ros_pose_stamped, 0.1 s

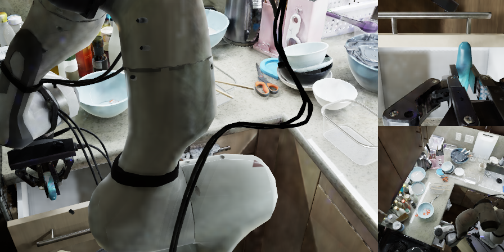R 265 377 -2, -11 -8 -99, -49 87 -1, 20. Camera -387 -75 784, 76 14 -63, 18 -98 0
pose: {position: {x: 0.2650, y: 0.3771, z: -0.0016}, orientation: {x: 0.253, y: -0.965, z: 0.024, w: 0.065}}
gripper: {position: 0.0196}

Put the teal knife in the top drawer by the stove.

pose: {position: {x: 0.2867, y: 0.3899, z: -0.0272}, orientation: {x: 0.255, y: -0.967, z: -0.014, w: 0.017}}
gripper: {position: 0.0000}
